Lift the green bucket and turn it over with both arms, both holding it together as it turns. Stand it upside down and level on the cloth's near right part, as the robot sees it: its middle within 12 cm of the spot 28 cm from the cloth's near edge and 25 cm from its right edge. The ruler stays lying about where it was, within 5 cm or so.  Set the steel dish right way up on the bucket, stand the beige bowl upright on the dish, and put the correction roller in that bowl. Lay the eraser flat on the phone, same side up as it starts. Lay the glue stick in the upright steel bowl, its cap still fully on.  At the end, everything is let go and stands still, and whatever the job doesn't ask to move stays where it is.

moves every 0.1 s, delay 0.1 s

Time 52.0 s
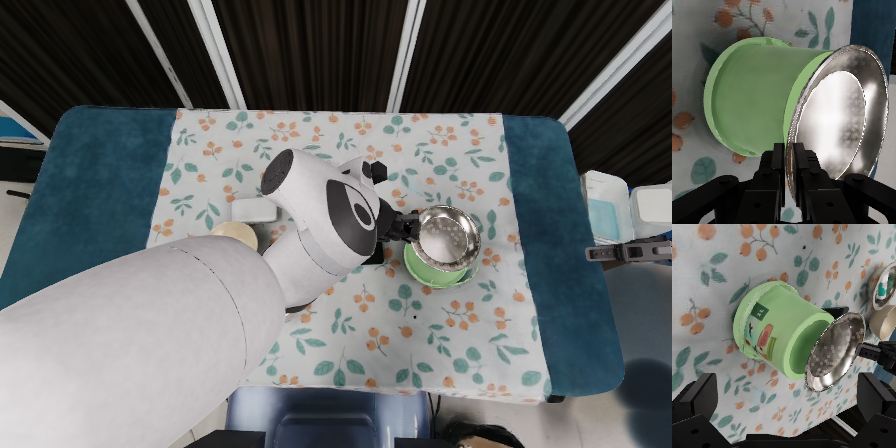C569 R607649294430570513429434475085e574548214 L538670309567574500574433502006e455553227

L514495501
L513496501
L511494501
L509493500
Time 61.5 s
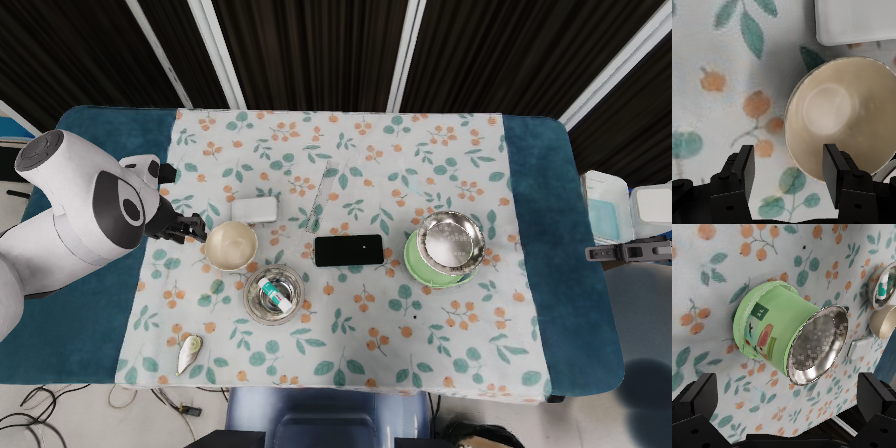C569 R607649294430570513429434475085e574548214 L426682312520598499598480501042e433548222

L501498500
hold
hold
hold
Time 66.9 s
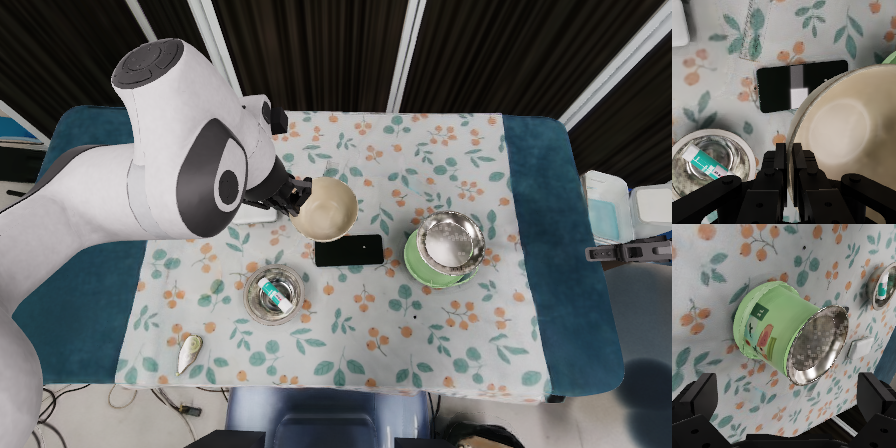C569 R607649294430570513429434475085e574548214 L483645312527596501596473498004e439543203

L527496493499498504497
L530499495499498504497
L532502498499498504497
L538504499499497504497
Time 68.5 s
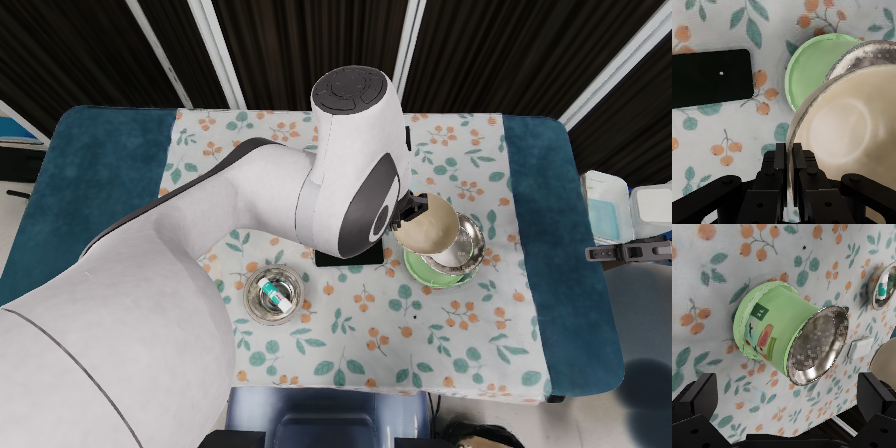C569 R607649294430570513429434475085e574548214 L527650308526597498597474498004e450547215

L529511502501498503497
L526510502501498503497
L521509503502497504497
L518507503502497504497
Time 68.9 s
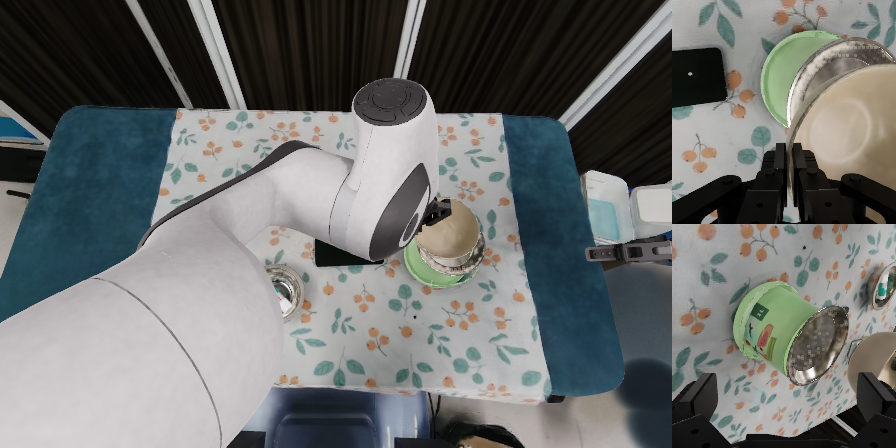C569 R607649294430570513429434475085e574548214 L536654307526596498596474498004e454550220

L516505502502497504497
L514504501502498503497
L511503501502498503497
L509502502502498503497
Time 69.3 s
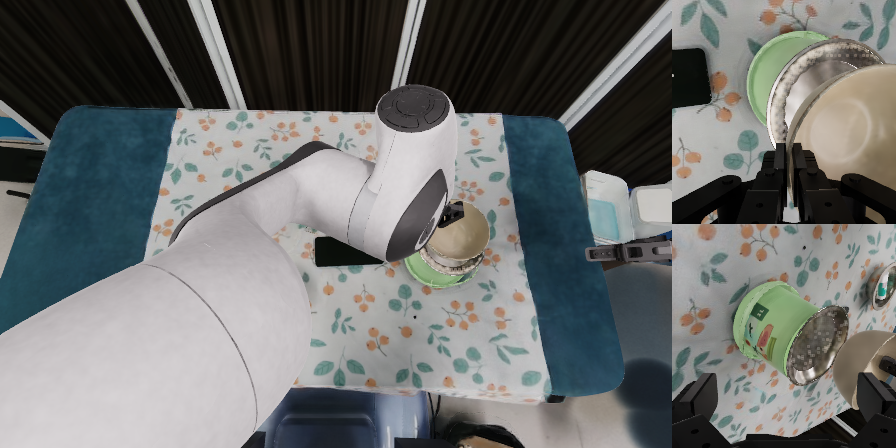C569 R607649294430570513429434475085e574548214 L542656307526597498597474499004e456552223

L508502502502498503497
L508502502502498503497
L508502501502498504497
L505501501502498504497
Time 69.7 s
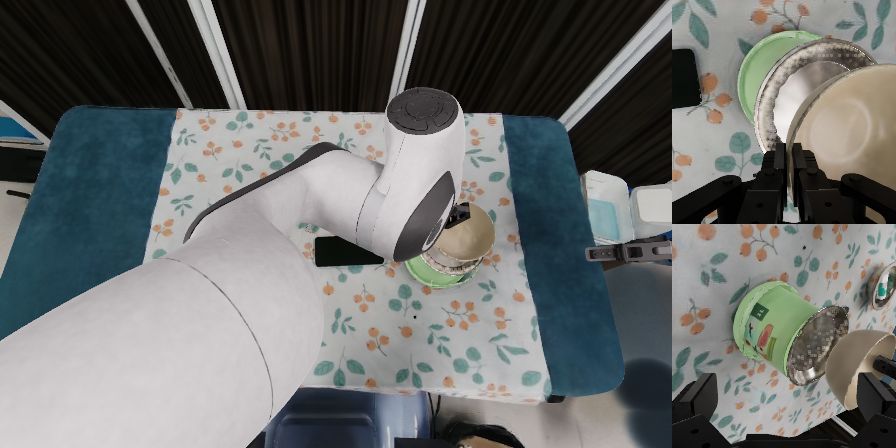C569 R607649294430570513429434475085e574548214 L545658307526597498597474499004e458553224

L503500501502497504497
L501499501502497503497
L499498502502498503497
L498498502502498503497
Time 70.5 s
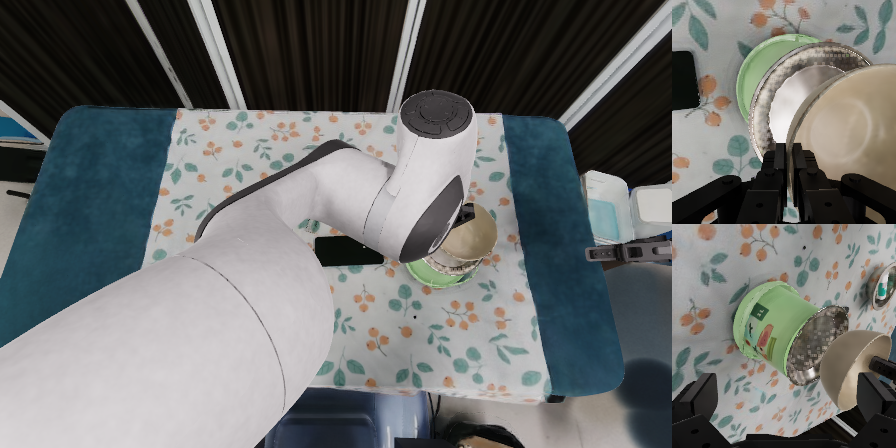C569 R607649294430570513429434475085e574548214 L546658308524597499597476500004e459553225

L498499500
L497499501
L497499501
L498499500
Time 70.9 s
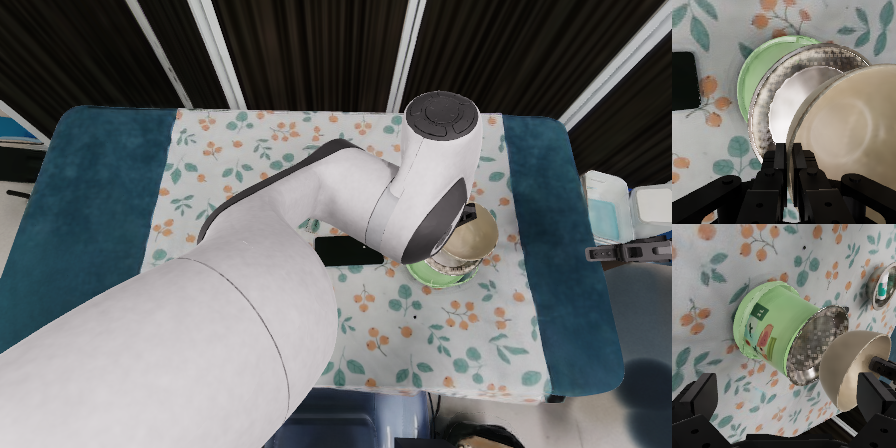C569 R607649294430570513429434475085e574548214 L546658308523597500597477500004e459553224

L499499499
L499499498
L499499498
L499499498
L499499498
L499499499
L499499499
L499499499
L499499499
L499499499
L499499499
L499500499
L499500498
L498501498
L498501498
L500509497
L502518497
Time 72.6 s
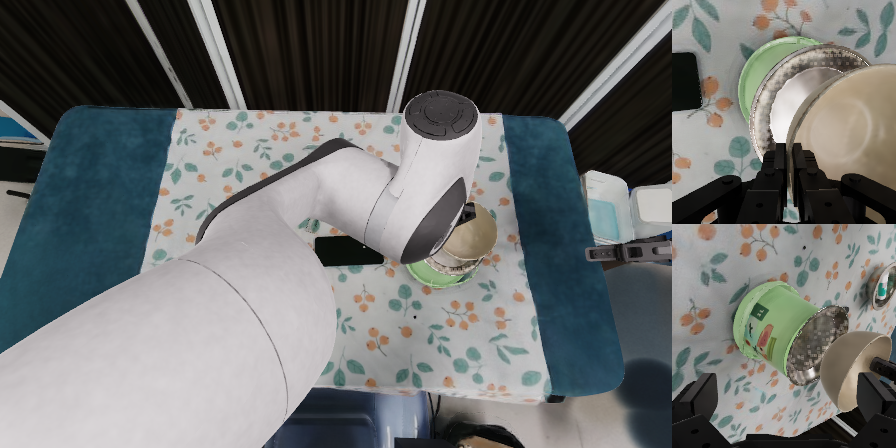C569 R607649294430570513429434475085e574548214 L545658308523597500597477500004e459553224

L503522498
L505524501
L506522503
L507520505
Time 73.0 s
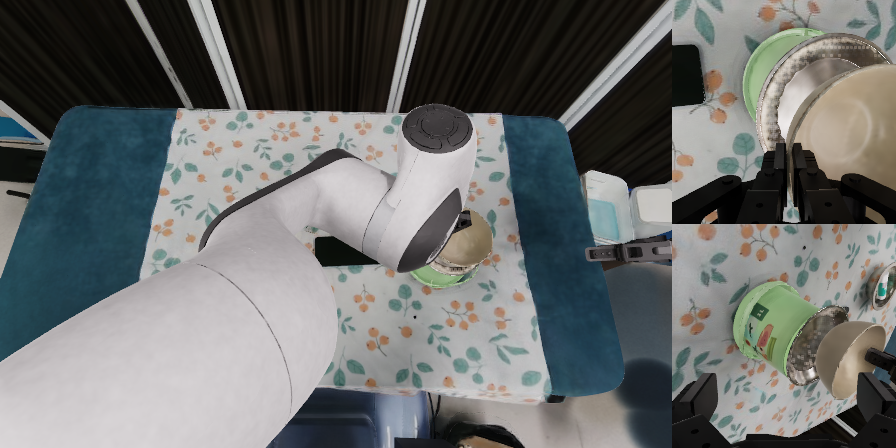C569 R607649294430570513429434475085e574548214 L545662306522598499598478500004e459553224

L507516506501500499521
L507513507501500499521
L507510507501500499521
L506509507500500499509
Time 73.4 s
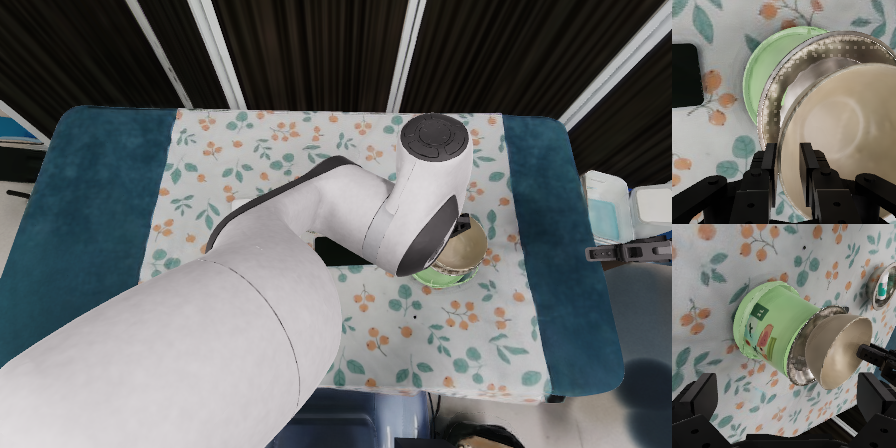C569 R607649294430570513429434475085e574548214 L545664306522597500597478501020e460554225

L506509506
L506509506
L497487504
L488466502
L474468496500502501500
L462475489499504502500
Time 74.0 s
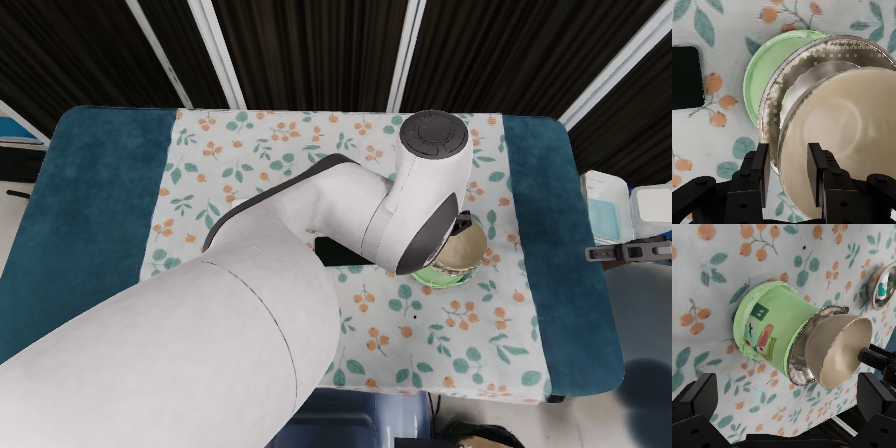C569 R607649294430570513429434475085e574548214 L544662306522597500597478501024e459553224

L453487482498505502500
L460498482498504502500
L460506480497504501538
L460509478497504501538
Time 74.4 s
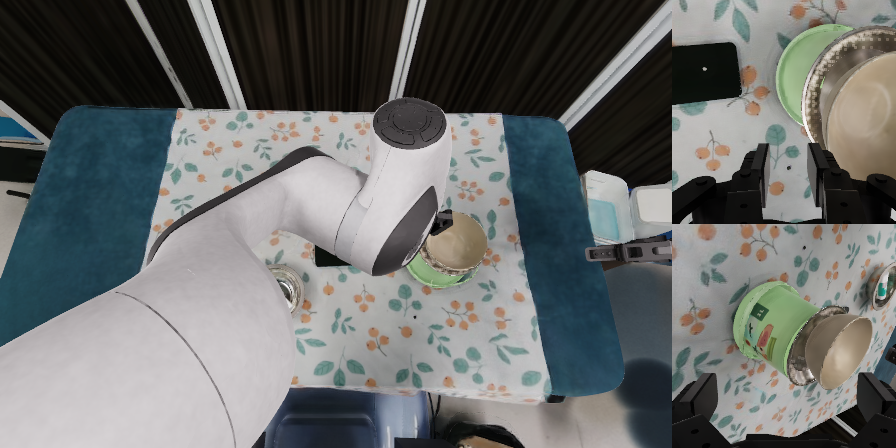C569 R607649294430570513429434475085e574548214 L533658304519598500598481497025e454549218

L458511477497505501537
L466507481497504500524
L464506481498504500511
L463505481498504500500
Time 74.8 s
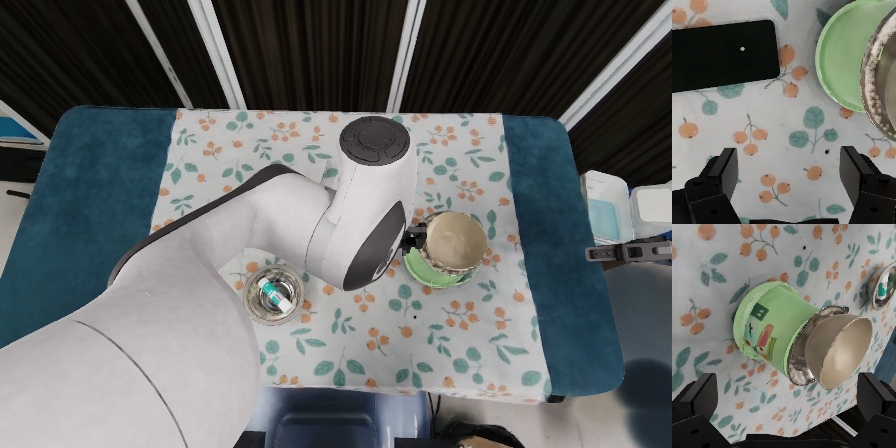C569 R607649294430570513429434475085e574548214 L521662299515599496599485494062e450547214

L459507479498504500500
L466505482498504499500
L465505481498504499500
L464506481498504499500
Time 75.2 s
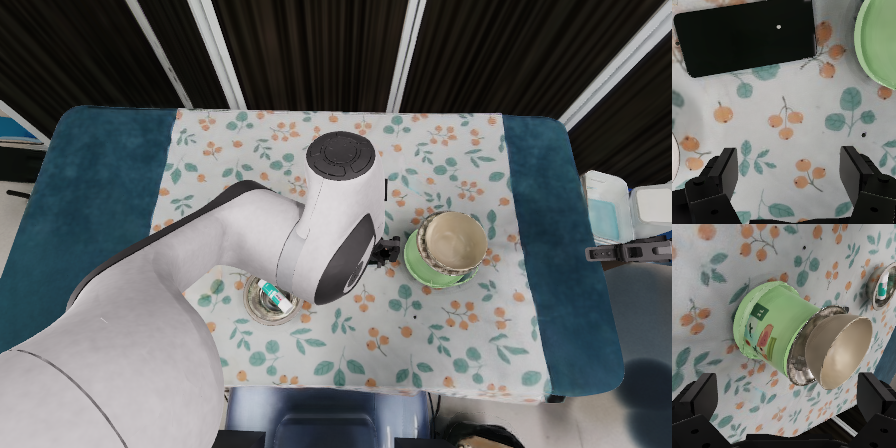C569 R607649294430570513429434475085e574548214 L511665294512599494599488490062e447545210

L460508480498504500500
L467505483499503499500
L466506483499503499500
L464506482499504499500
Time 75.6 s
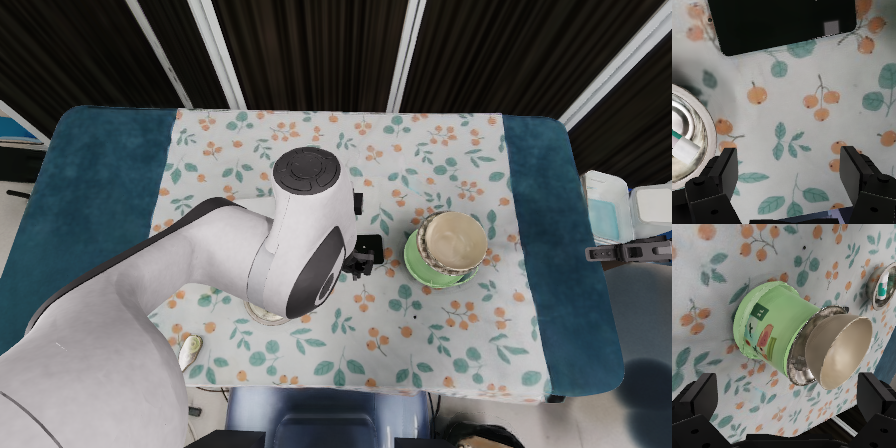C569 R607649294430570513429434475085e574548214 L500668290509599492599490487062e445544206

L460507481499505500500
L467505485500504500500
L465505485500504500500
L463506485500504500500
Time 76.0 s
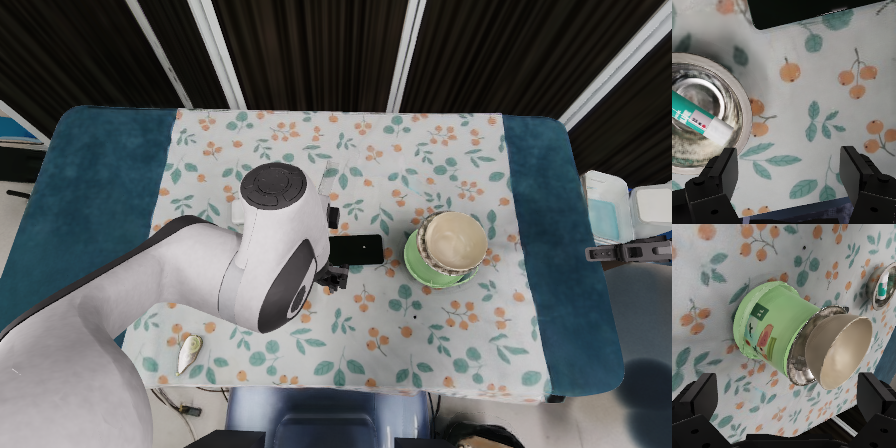C569 R607649294430570513429434475085e574548214 L490671285507599489598491484062e442543202

L457508483500505501500
L464506487500504501500
L462506487501505501500
L461506486501505502500
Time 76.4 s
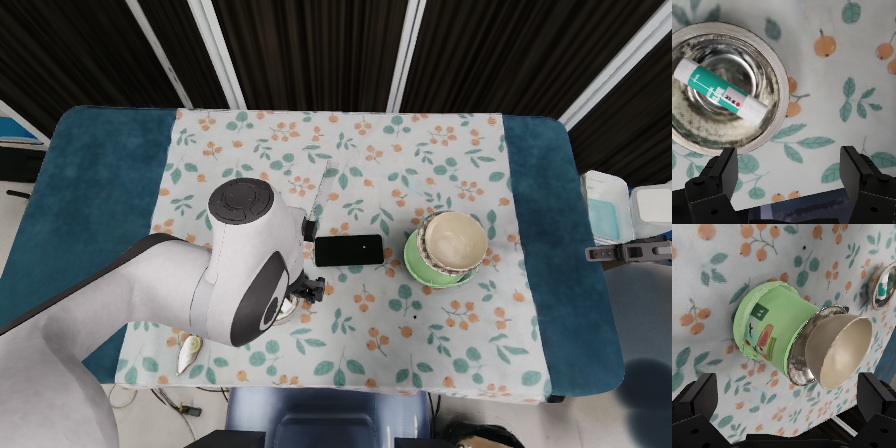C569 R607649294430570513429434475085e574548214 L478674279506599486598492481062e439542199

L456508484500506502500
L464506487501504501500
L462506487501505501500
L461506487501505502500
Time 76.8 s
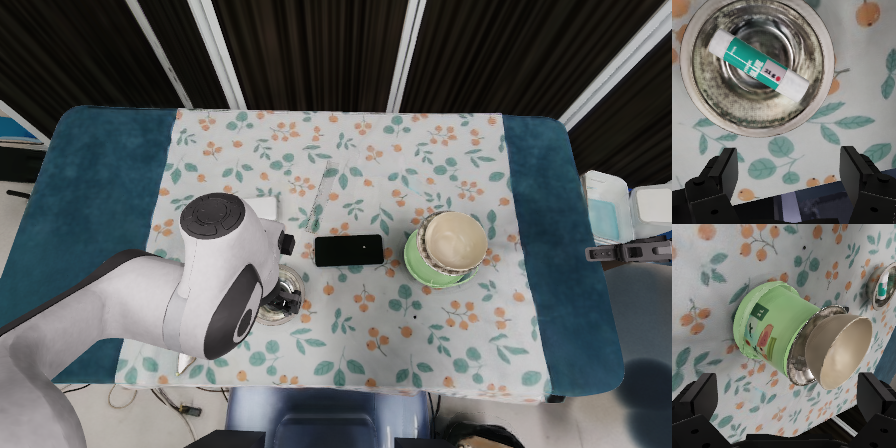C569 R607649294430570513429434475085e574548214 L469677275503599485597494478062e438542196

L456507485500506502500
L464505488500504501500
L462506488500504501500
L461506487500505501500
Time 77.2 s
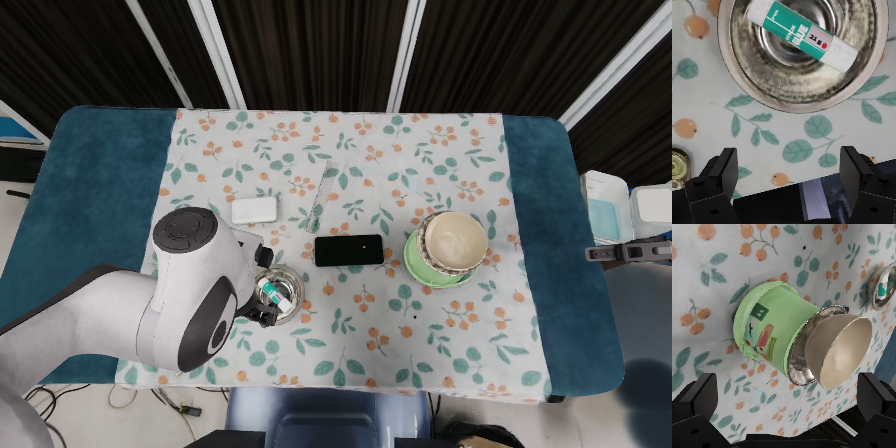C569 R607649294430570513429434475085e574548214 L458680271500598483597495474062e436542194

L456508485500506502500
L464505488501505501500
L463506487501504501500
L461506487501505501500
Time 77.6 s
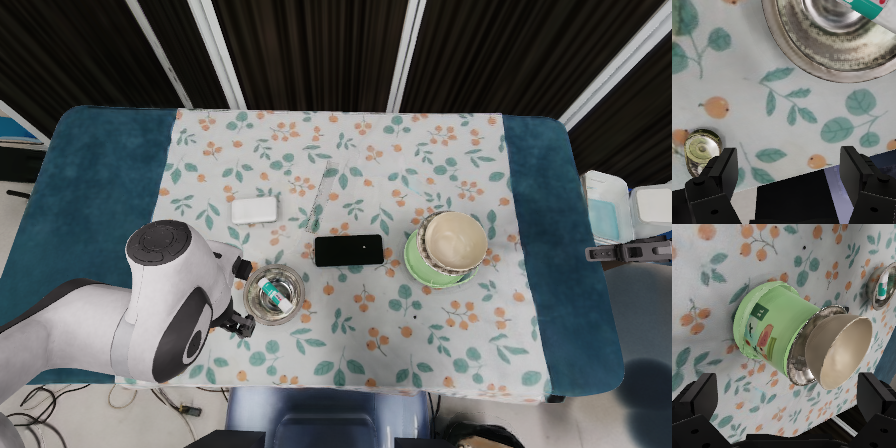C569 R607649294430570513429434475085e574548214 L446684266497598481595497470062e434542193

L458507486500505502500
L464505488500504501500
L467504490501504501500
L472503492501504500500
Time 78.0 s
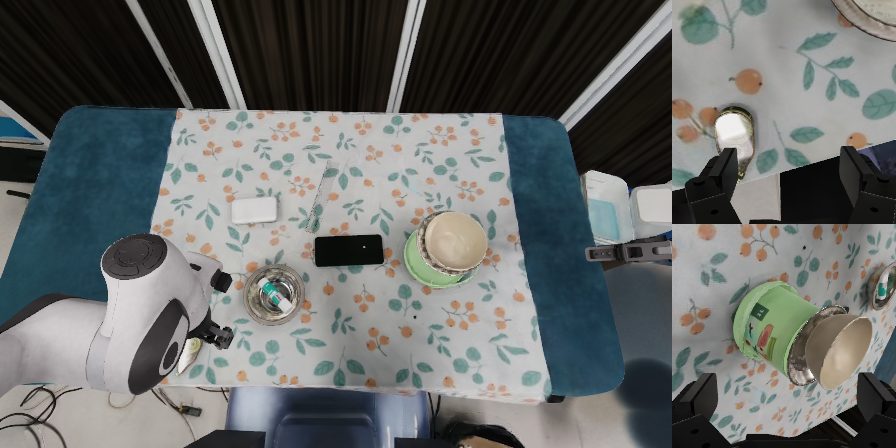C569 R607649294430570513429434475085e574548214 L437687262494598479594498467062e433542192

L474503493501504500500
L477502494501503500500
L480501495
L483500496
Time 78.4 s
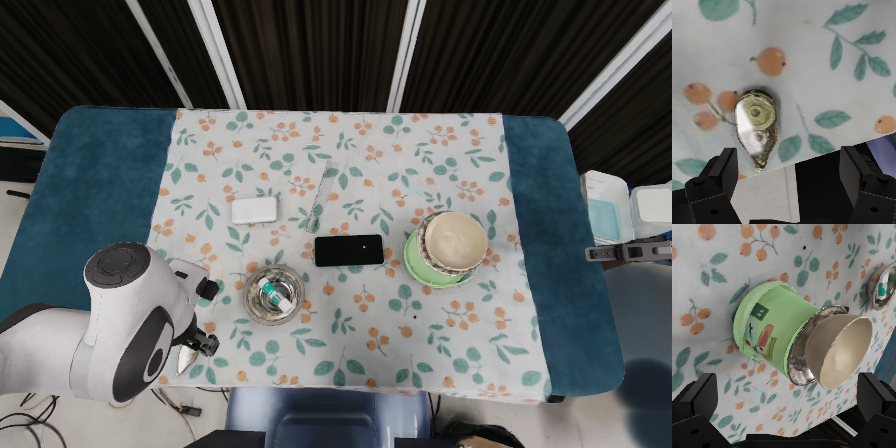C569 R607649294430570513429434475085e574548214 L431689259493597478594499465062e433542192

L485500497501502500500
L485500498
L486499498501503500500
L485500498502503500500
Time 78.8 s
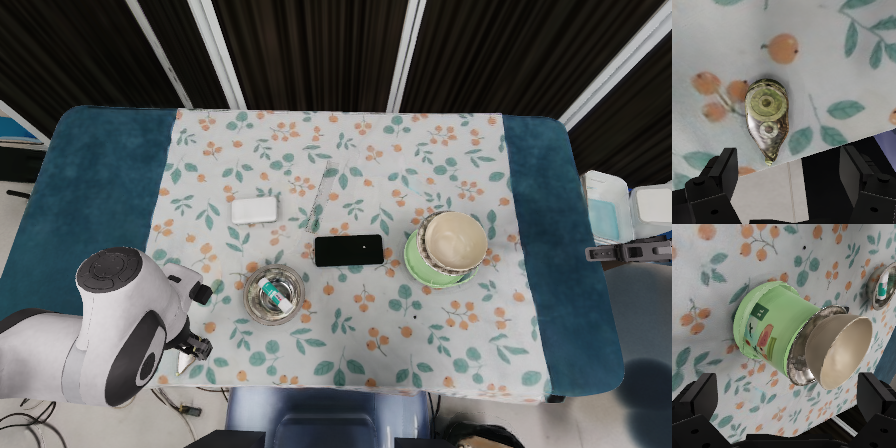C569 R607649294430570513429434475085e574548214 L427689258492597477593499464062e432542192

L488500499
L490499500
L493498501
L494497502
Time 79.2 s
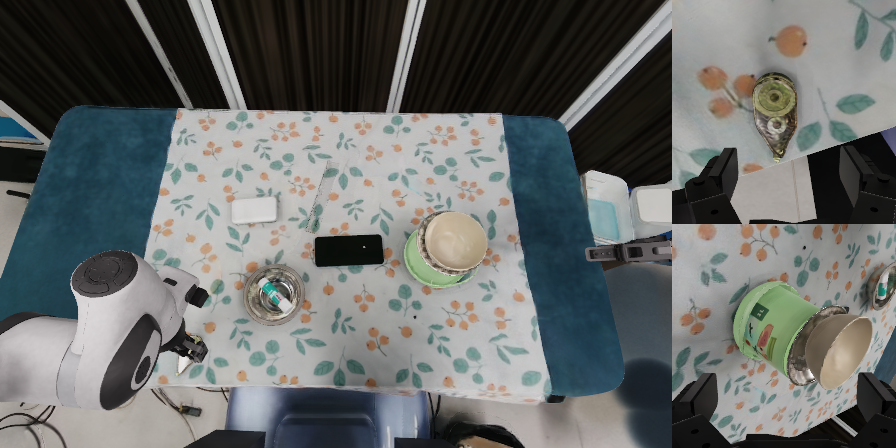C569 R607649294430570513429434475085e574548214 L426690257492597478593500463062e432542192

L494497502
L494497502
L495497501
L496498500
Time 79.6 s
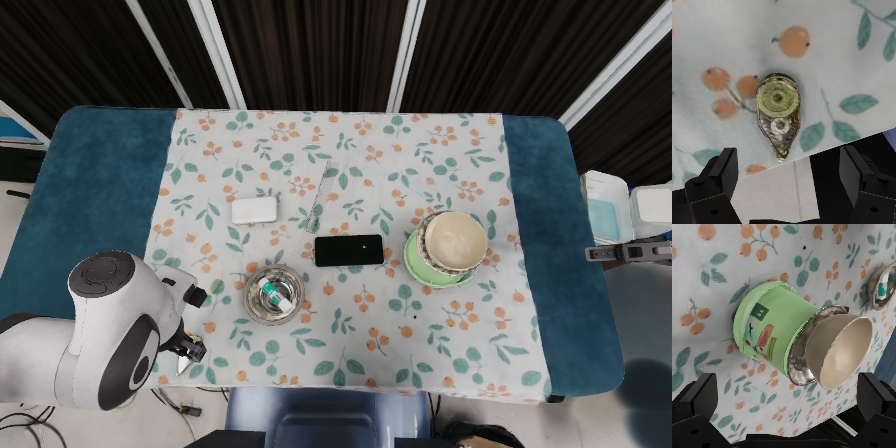C569 R607649294430570513429434475085e574548214 L425690257492597478593500462062e432542191

L498498500
hold
hold
hold
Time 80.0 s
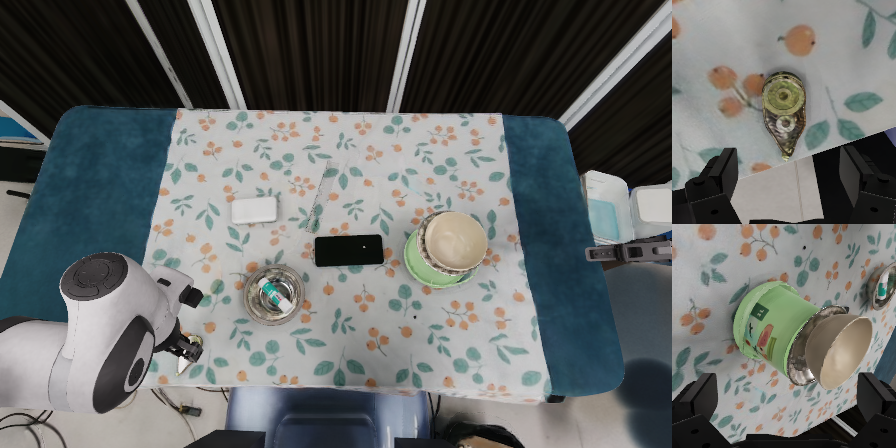C569 R607649294430570513429434475085e574548214 L424689257492598480593500462062e432542190

hold
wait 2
L500516502499498500500
L500531504499496500500
L499537504499495500500
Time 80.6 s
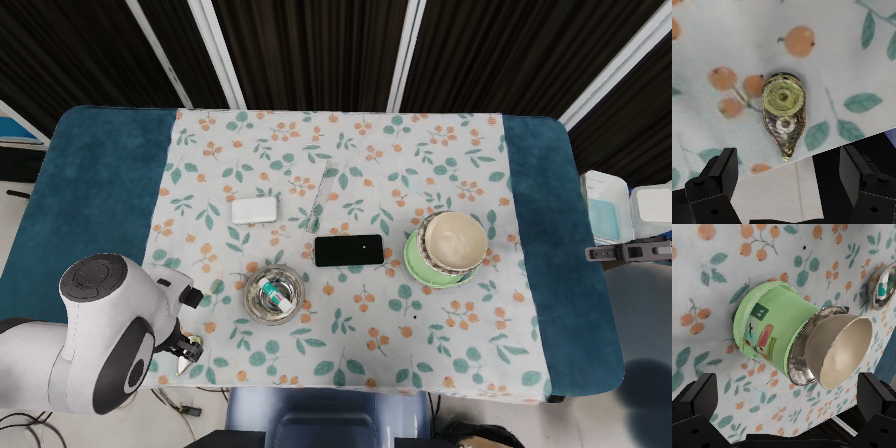C569 R607649294430570513429434475085e574548214 L424690258492598481592500462062e432542191

L498544503497495501500
L498547502496495501500
L498542503496496502500
L497535504497497502500
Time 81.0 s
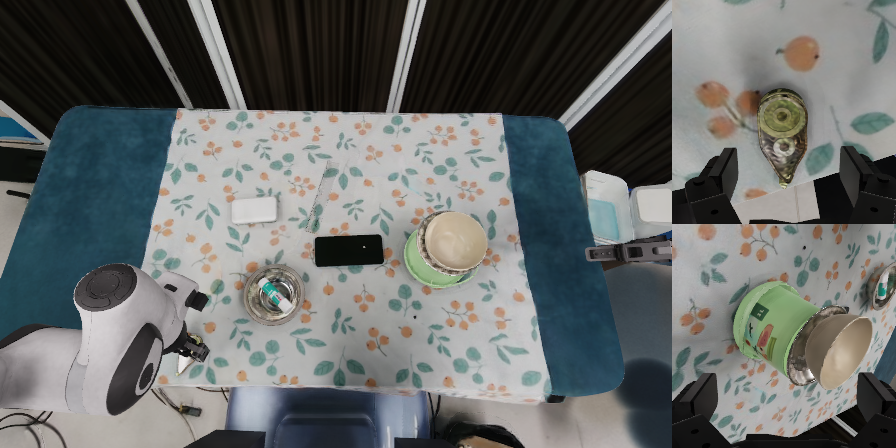C569 R607649294430570513429434475085e574548214 L424698257493598482593499463062e432543201

L497526506497497502500
L497518506498497501500
L497512505498497501500
L497509504498497501500
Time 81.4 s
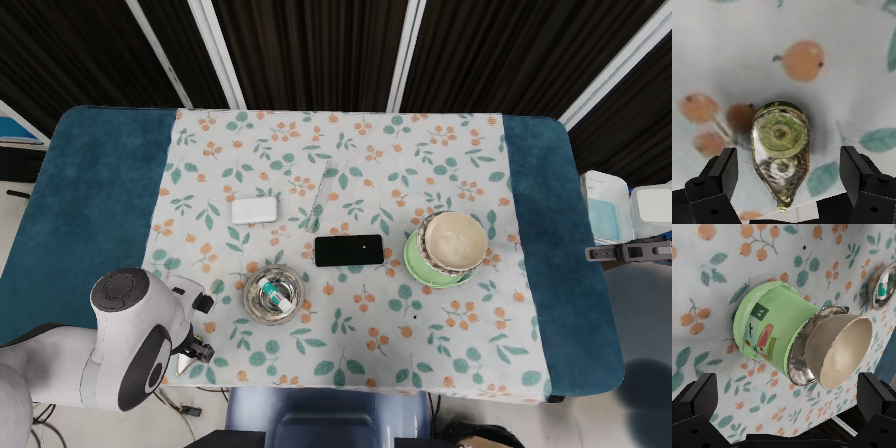C569 R607649294430570513429434475085e574548214 L425704257493598480593499463062e432544210

L497508503498497501500
L498508502498497501500
L498508502498497501500
L498508502498497501500
L498508502498497501500
L498508502498497501500
L498508503498497501500
L498507503
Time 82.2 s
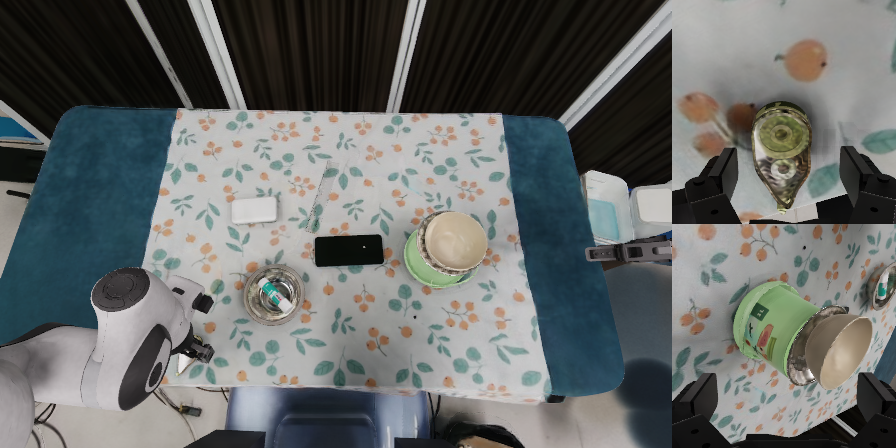C569 R607649294430570513429434475085e574548214 L424705257493598479594499465062e432545212

L499506503499499501460
L500504502500499501460
L500501501500500501460
L501499500501500500460
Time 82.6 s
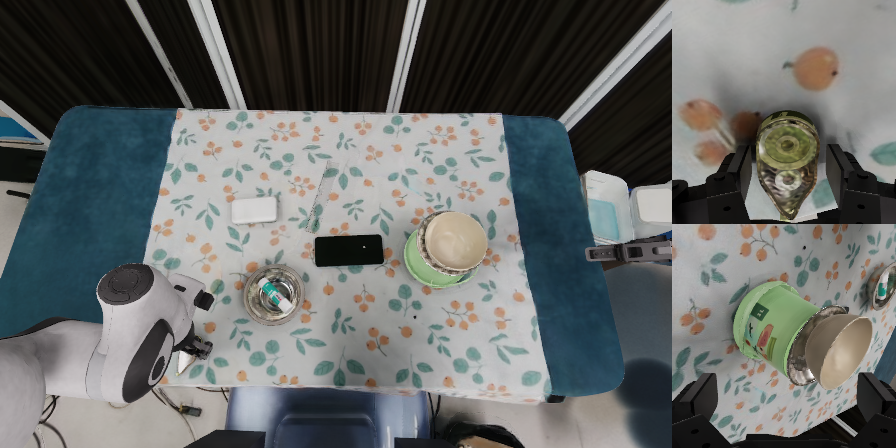C569 R607649294430570513429434475085e574548214 L423707258493597478594500467041e432546216

L501496497500501500465
L502496496500502500465
L502496497500502500465
L502496497
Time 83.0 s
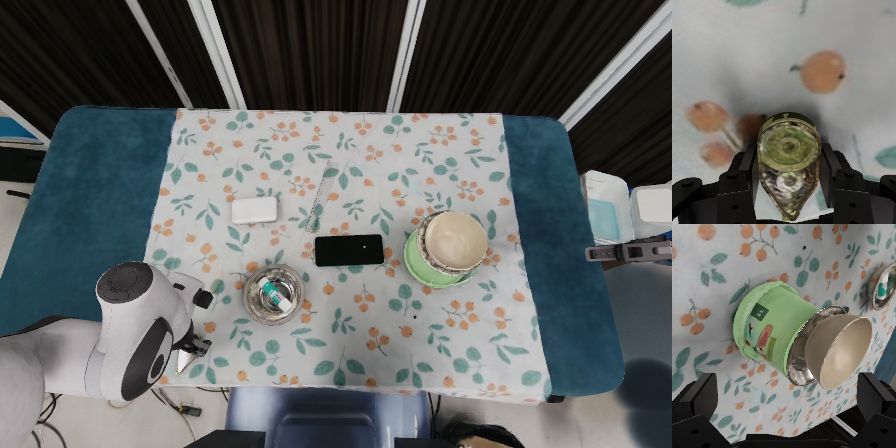C569 R607649294430570513429434475085e574548214 L423707258492597478594500467035e432546216

L505473498500501500490
L508450499
L522432504501498500490
L536419510503496499490
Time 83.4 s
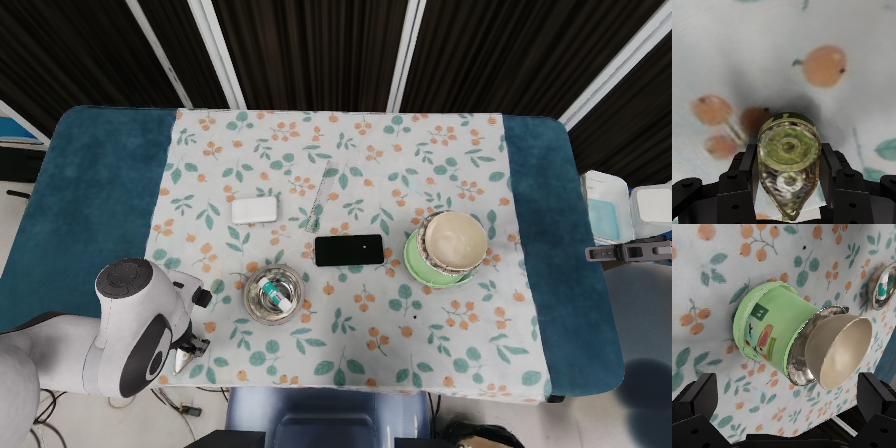C569 R607649294430570513429434475085e574548214 L423704259491597476594500467035e432545212

L536433506504497498490
L542436504503496498490
L546440502502495498490
L551438504501494497490
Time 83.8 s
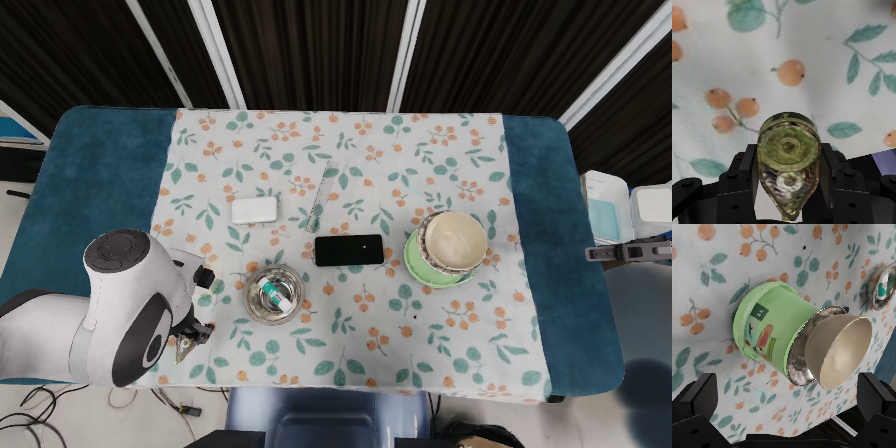C569 R607649294430570513429434475085e574548214 L431685264492597478596502471035e434542193

L555433508501494498490
L557431509501494497490
L557430508501493497490
L559433508501493497490
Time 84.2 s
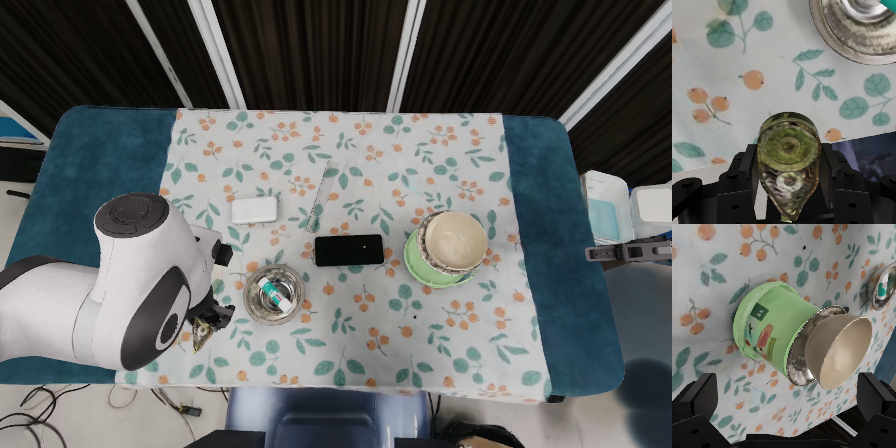C569 R607649294430570513429434475085e574548214 L444669269493597478597502478035e434542184

L560437508500493497490
L559449506500494497490
L556459505499495497490
L553468504499496497490
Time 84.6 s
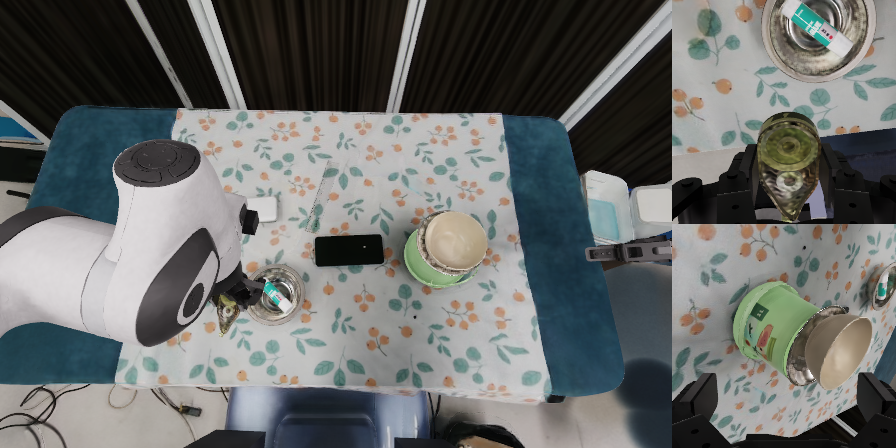C569 R607649294430570513429434475085e574548214 L459652275494598480599503485035e435542181

L540480500498497497490
L542486502497497497490
L545489503496497497490
L552489505496496497490
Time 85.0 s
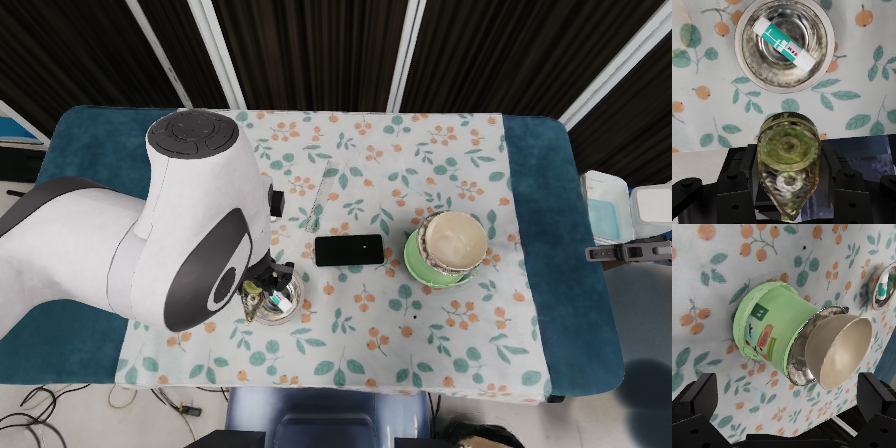C569 R607649294430570513429434475085e574548214 L470646279496598482599502489035e437542184

L544490502496497498490
L546492502496498498490
L548493503496497497490
L553493504497497497490
